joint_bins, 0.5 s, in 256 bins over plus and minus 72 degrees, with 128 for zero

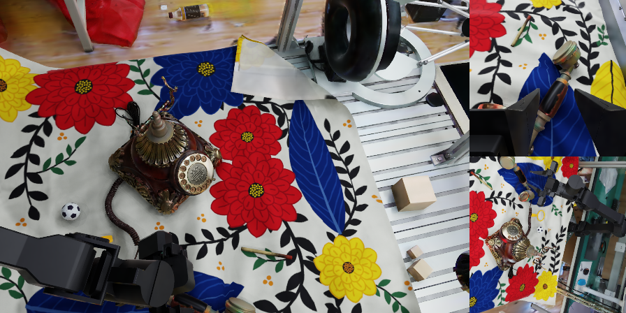R joints -23 115 74 -13 -4 -22, 464 -187 80, 58 -17 -79, -5 -98 17, 46. Camera 483 -278 810, 15 42 -90, 97 -22 6

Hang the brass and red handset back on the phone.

124 123 113 146 124 184 136
